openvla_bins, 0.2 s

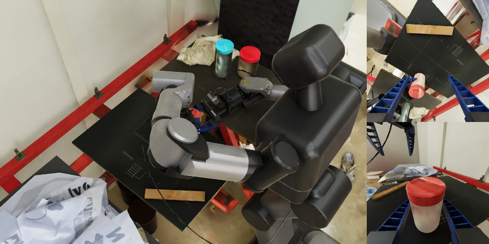R 29 8 1509, -85 48 -23, -52 -68 52, 71. L -24 48 1332, 0 60 80, -100 3 -2, 101. Camera 1295, 0 -60 -80

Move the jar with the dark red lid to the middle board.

121 146 114 128 119 117 77 128 128 128 128 128 128 255
